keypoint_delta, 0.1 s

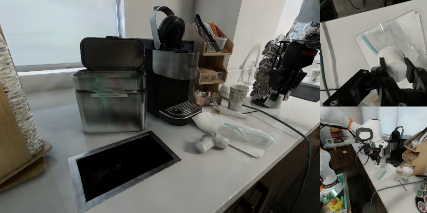R 392 176 472, -8 100 2, -94 -7 -34, 33. Camera 351, 2 43 90, 100 -4 0

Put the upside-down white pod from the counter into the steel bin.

R421469489462498493523501518
